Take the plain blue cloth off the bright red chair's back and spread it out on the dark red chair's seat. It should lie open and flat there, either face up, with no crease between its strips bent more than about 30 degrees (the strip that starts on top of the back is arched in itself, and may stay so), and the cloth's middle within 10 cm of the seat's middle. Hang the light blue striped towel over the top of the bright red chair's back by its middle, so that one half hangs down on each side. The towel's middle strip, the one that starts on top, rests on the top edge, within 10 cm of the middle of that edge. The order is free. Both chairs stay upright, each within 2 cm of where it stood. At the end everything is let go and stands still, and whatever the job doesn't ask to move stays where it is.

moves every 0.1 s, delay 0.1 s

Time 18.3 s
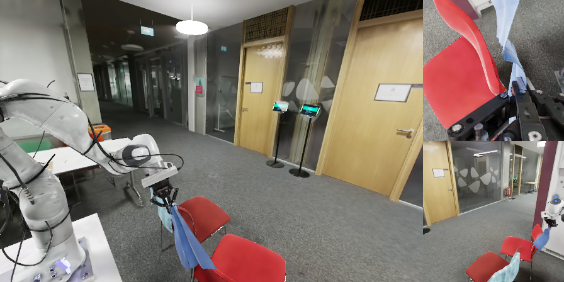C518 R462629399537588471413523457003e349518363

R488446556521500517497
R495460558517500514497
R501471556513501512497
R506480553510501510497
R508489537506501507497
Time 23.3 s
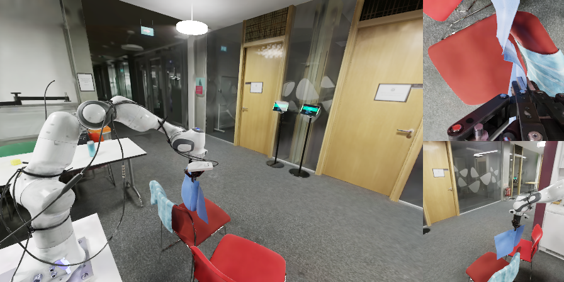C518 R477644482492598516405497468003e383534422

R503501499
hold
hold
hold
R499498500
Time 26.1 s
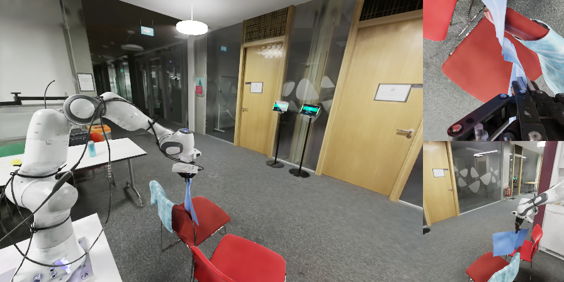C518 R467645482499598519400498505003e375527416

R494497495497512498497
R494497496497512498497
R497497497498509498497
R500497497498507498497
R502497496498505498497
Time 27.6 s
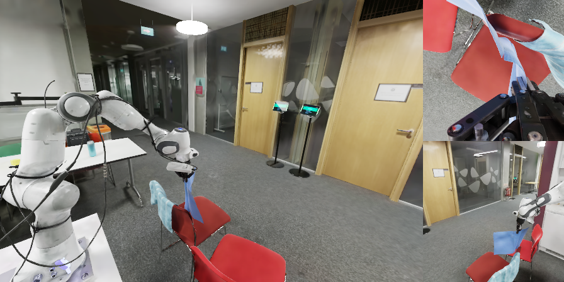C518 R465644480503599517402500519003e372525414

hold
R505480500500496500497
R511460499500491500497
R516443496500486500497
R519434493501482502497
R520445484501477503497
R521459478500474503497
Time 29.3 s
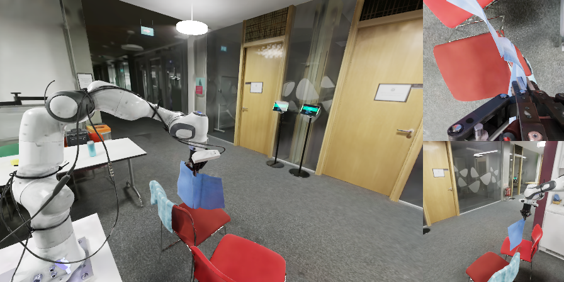C518 R483619456493599514415502447003e378524404

R522509479500471503497
R522515480500471503497
R518530488500476503497
R513542496500480503497
R508540504500486503497
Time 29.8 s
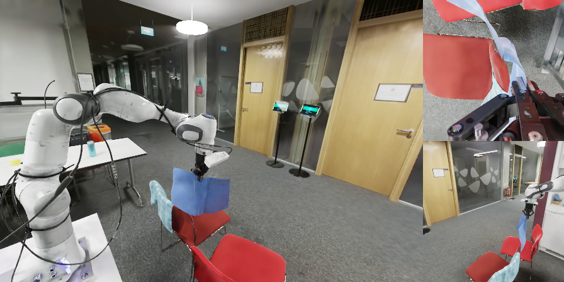C518 R489622445489599510435501424003e384526406

R508544510501491502497
R510544513502494501497
R510537512503495501497
R513529515504501501497
R517521519504506501497
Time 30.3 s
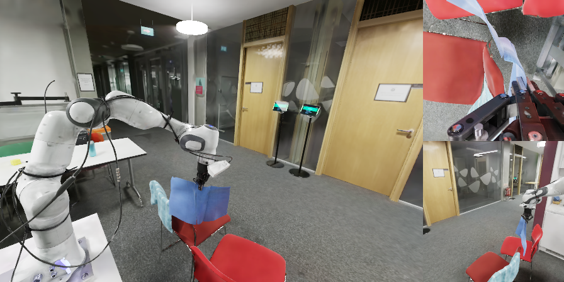C518 R490634446487599507442498419003e388531411

R516514518504506501497
R517510520503508501497
R517509521503509501497
R517509522502509501497
R515509519502507501497
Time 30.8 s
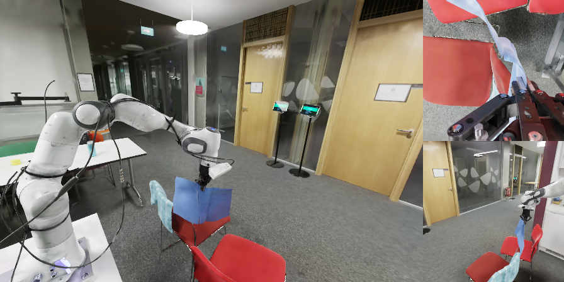C518 R493637449488599509435499424003e391533413

R514510517502506502497
R513510516502506502497
R513510516503507502497
R512510517503507502497
R512510517503507502497
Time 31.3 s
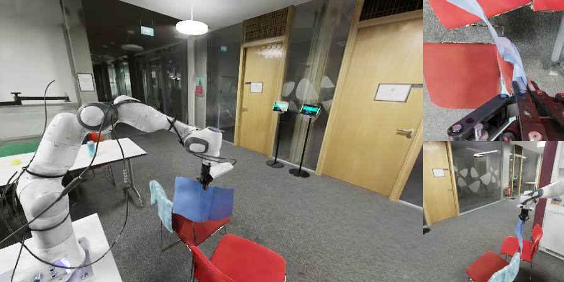C518 R496637452489599510429499429003e392535415

R510510515502505502497
R508510513502503502497
R507510511502501502497
R505509510503501502497
R505509510503500502497
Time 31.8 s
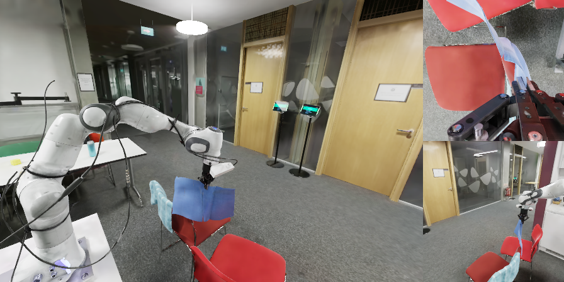C518 R497637454490599510426500433003e393536416

R505509510503500502497
R505508507
R503507505
R501503502
hold
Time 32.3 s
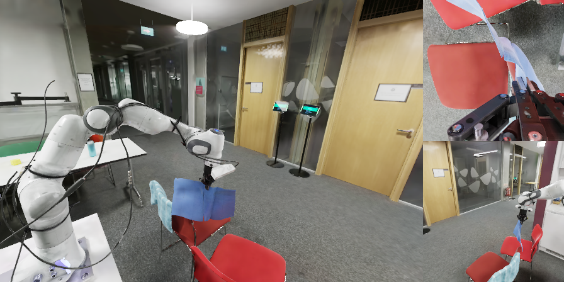C518 R499640456489599513425500434003e395538417

R498498500
R497497499
R497498499
R497498498
R498499499
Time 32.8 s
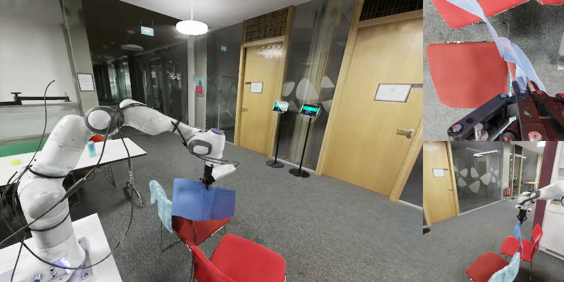C518 R499640457489599513426500433003e396539417

R498499499
R498499499
R498498499
R498499499
R497480497500501501497
R496461494
R496443495500503500497
R498433496499505499497
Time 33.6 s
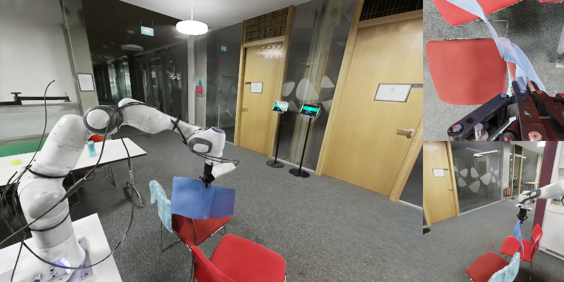C518 R498635457487598514426500432003e395538416

R502446510498509499497
R505463525497512500497
R509481535496513500497
R513495543495514500497
R517502548495515500497
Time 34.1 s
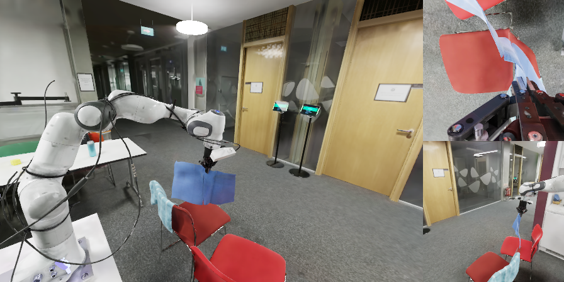C518 R498616462489598518421502439003e393535413

R519506551495515500497
R519508553496515500497
R519510554497515499497
R518511554498515499497
R515516553499515499497
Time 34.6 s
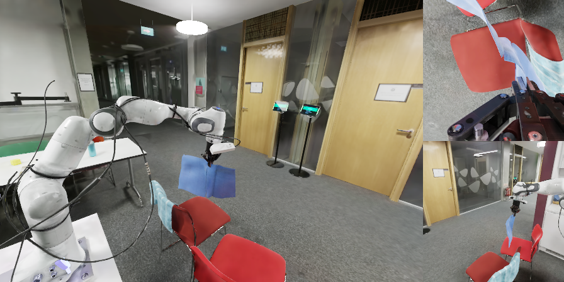C518 R502615480491598518412501452003e397542420

R511520552499514498497
R509524551500514498497
R505530549501513497497
R503534549502513495497
R501537547502512494497
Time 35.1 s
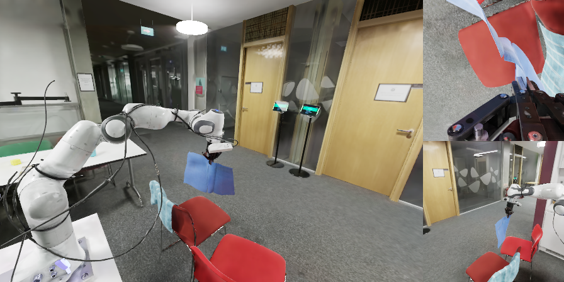C518 R503620496493598521407501464003e401550426

R497539545502511494497
R494541543503511494497
R492542540503511495497
R491542538504511495497
R491542537504510495497
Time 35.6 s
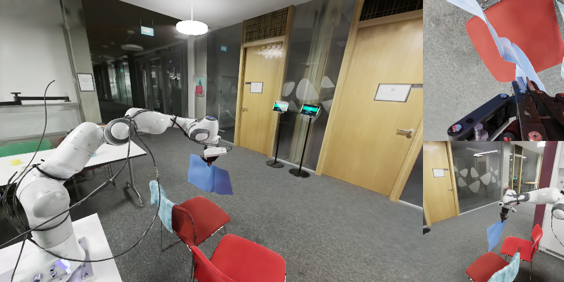C518 R501632512500597525404507473003e399554432

R491542537504510495497
R491543536504510494497
R491544535504510494497
R491545534503510494497
R491547531503509494497
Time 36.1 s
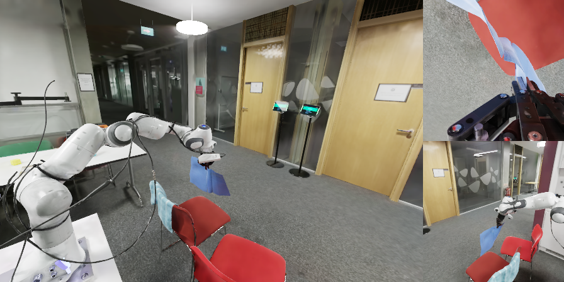C518 R497644525507595531402513482003e396559438

R492548528504508494497
R492549526504508494497
R493551521504507494497
R493552518504506494497
R493552515504506494497
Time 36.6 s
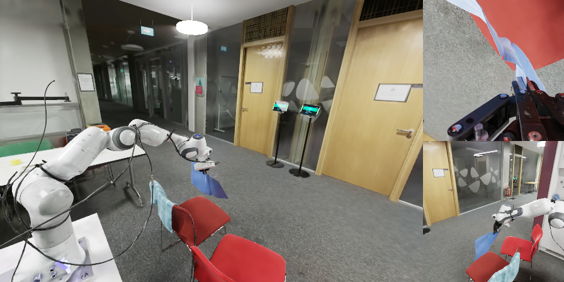C518 R493660534513593535402518489003e394565443

R494553512504505493497
R494554509504504493497
R495553506503502493497
R495554505503501493497
R496553503503500493497
